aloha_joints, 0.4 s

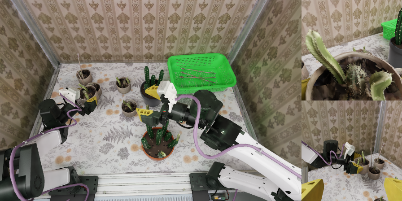R joints 49 56 56 -3 -18 -1, 192 -7 390, 40 91 -6, 92 -40 1, 69. L joints 11 76 23 43 42 7, 361 260 185, 84 -52 -14, -52 -85 1, 82. Camera -91 -12 840, 54 -3 -84, -3 -100 2
[0.192, 1.333, 0.401, 0.745, 0.732, 0.122, 0.88, 0.847, 0.970, 0.970, -0.051, -0.308, -0.023, 0.74]

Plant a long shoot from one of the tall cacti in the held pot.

[0.293, 1.462, 0.365, 0.977, 0.568, 0.080, 0.76, 0.849, 0.960, 0.965, -0.043, -0.314, -0.015, 0.75]
